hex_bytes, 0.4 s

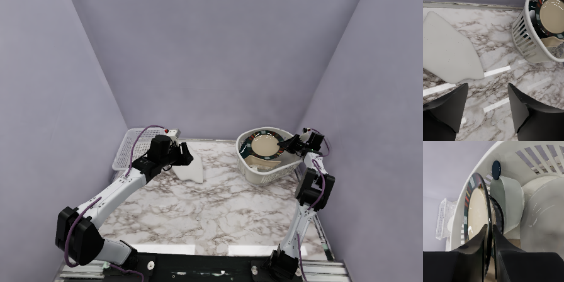R 423 722 705, -44 31 84, 64 76 6, 8. L -110 628 518, 44 46 77, 89 -36 -28, 65. Camera 902, 1 71 71, 100 -2 0

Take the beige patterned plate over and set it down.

8587827FD84685982BFFF7F38318047E87E777946C
